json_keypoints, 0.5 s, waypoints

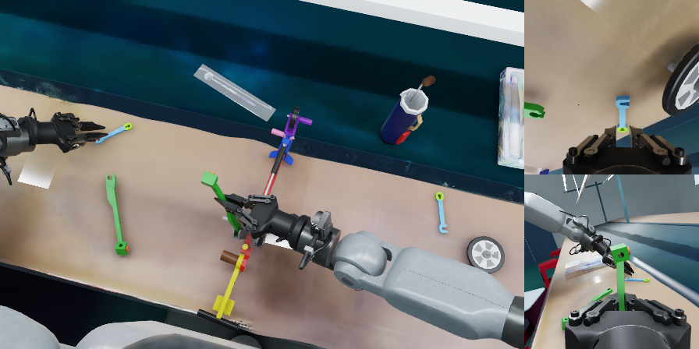R 332 110 162, 20 95 -23, 94 -26 -24, 10. L 453 451 37, 46 -53 -71, 75 66 -1, 20. Camera 136 -28 1060, 28 7 -96, 24 -97 0
{"right": {"points": [308.0, -4.5, 189.5, 318.3, 113.6, 165.6, 346.2, 106.0, 158.5]}, "left": {"points": [397.8, 515.1, 121.7, 468.3, 464.6, 36.4, 438.3, 438.1, 36.6]}}

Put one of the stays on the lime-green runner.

{"right": {"points": [308.1, -4.5, 189.4, 322.8, 112.4, 164.4, 341.6, 107.3, 159.7]}, "left": {"points": [415.1, 493.9, 98.2, 486.2, 443.0, 13.7, 457.0, 417.3, 13.6]}}
